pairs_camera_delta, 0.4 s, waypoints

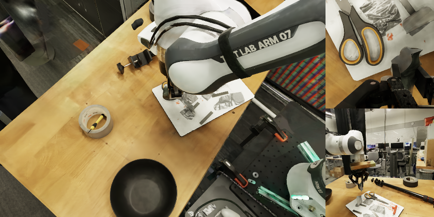R 28 -51 646, 0 46 89, 11 88 -46, 18. Camera 656, 0 -45 -89

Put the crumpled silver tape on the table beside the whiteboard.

position x=+65 y=-48 z=-8 rotation rx=+0.4 ry=+0.4 rz=+1.7 grip=-18
